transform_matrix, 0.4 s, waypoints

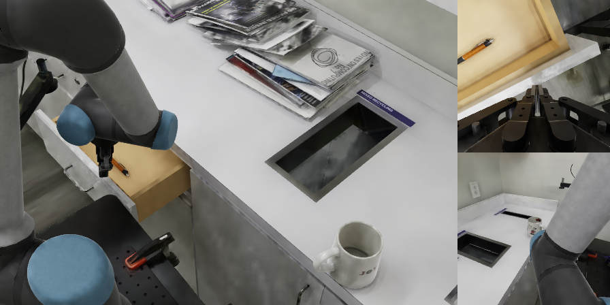R 228 374 -7, -18 5 -98, -41 -91 3, 1. Camera -92 -488 1020, 42 52 -74, 77 -63 0
matrix: 0.893 -0.413 -0.179 0.228 -0.411 -0.910 0.045 0.374 -0.182 0.033 -0.983 -0.007; gripper: 0.001

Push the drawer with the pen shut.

matrix: 0.982 0.067 -0.174 0.185 0.067 -0.998 -0.010 0.368 -0.174 -0.001 -0.985 -0.034; gripper: 0.000
